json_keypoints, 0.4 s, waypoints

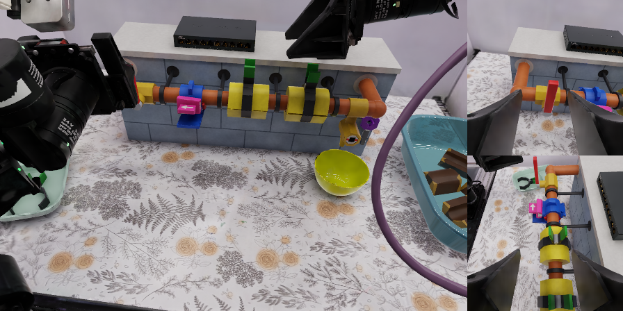R 358 -44 323, -4 97 -22, 100 4 -2, 63. L 284 222 287, 99 7 11, 6 -99 12, 56. Camera -113 2 519, 72 5 -69, 11 -99 4
{"right": {"points": [362.4, -160.4, 350.2, 316.1, -45.0, 324.4, 399.2, -42.0, 322.5]}, "left": {"points": [165.0, 212.9, 273.6, 286.2, 183.7, 291.8, 281.7, 259.3, 282.8]}}

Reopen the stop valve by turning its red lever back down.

{"right": {"points": [362.3, -160.4, 350.3, 315.5, -45.0, 324.6, 399.2, -41.9, 322.7]}, "left": {"points": [168.9, 206.1, 250.4, 290.4, 173.0, 248.9, 287.2, 249.2, 248.2]}}
